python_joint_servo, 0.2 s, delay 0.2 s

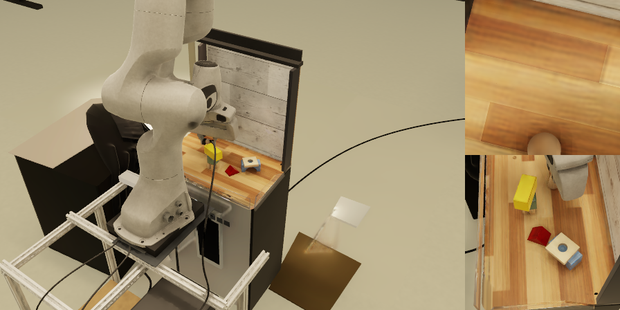R joints 13 21 4 -164 8 185 40, 314 87 49, 0 1 -100, 24 -97 -1, 19. Camera -634 -641 874, 67 45 -59, 55 -83 0
arm.servo_j([0.221, 0.360, 0.068, -2.866, 0.132, 3.223, 0.695])
arm.gripper.move(0.019)

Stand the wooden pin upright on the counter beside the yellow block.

arm.servo_j([0.247, 0.344, 0.043, -2.870, 0.099, 3.218, 0.716])
arm.gripper.move(0.018)
